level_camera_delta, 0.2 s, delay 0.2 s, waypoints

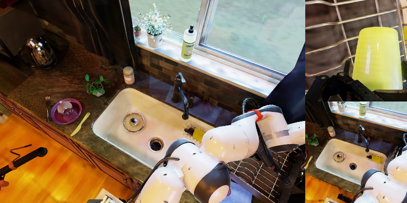R 470 984 350, -34 93 12, -55 -30 78, 80. Camera 1074, 0 84 55, 100 0 0

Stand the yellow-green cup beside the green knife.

R494506500505501500499
